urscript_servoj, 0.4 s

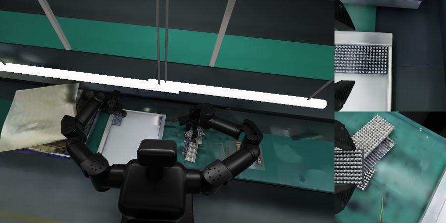R joints -83 -58 95 -116 -6 35 85, 378 -207 94, -22 1 -97, 88 42 -20, 67. L joints -73 51 -71 -72 129 72 65, 517 350 61, 14 19 -97, -6 -98 -20, 91. Camera -147 -40 1260, 52 0 -86, 5 -100 2
servoj([-1.4455, -1.0070, 1.6604, -2.0189, -0.1111, 0.6075, 1.4874]) # right
rq_move(95) # right
servoj([-1.2735, 0.8965, -1.2434, -1.2557, 2.2480, 1.2507, 1.1286]) # left
rq_move(40) # left

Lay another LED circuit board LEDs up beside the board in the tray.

servoj([-1.4635, -0.9696, 1.6445, -2.0048, -0.1141, 0.5883, 1.5022]) # right
rq_move(122) # right
servoj([-1.2487, 0.9641, -1.2475, -1.4010, 2.3735, 1.1875, 1.2491]) # left
rq_move(41) # left
